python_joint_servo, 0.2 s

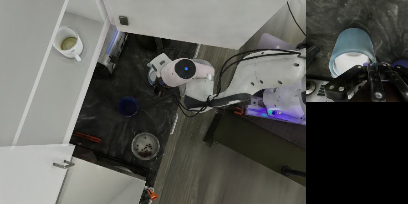R joints 39 7 -17 -134 4 158 2, 538 221 89, 27 8 -96, -30 95 0, 7. Camera 452 444 1462, 4 -11 -99, -90 -44 1
arm.servo_j([0.686, 0.129, -0.297, -2.347, 0.063, 2.757, 0.028])
arm.gripper.move(0.007)

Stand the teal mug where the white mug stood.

arm.servo_j([0.660, 0.192, -0.271, -2.324, 0.142, 2.808, -0.047])
arm.gripper.move(0.000)
